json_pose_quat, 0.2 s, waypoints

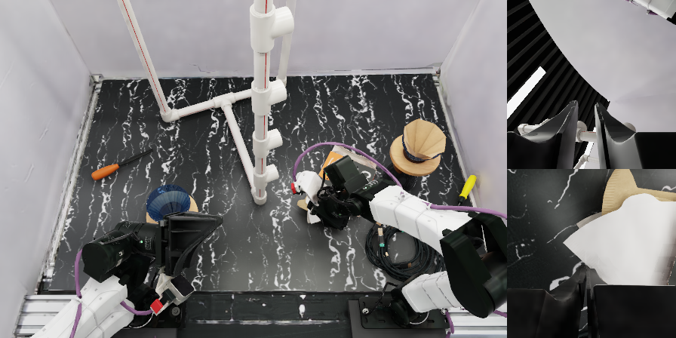R 218 -138 44, 20 42 -88, 91 -42 0, 0. L 77 104 360, -21 -93 28, 51 -35 -78, 17. Camera -171 20 976, 50 2 -86, 1 -100 -2
{"right": {"position": [0.218, -0.138, 0.044], "rotation": [0.130, -0.819, -0.521, -0.202], "gripper": 0.000}, "left": {"position": [0.077, 0.104, 0.360], "rotation": [0.156, 0.244, 0.546, -0.786], "gripper": 0.017}}

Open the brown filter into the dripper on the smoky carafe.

{"right": {"position": [0.217, -0.139, 0.043], "rotation": [0.128, -0.820, -0.521, -0.201]}, "left": {"rotation": [0.155, 0.244, 0.546, -0.786], "gripper": 0.018}}
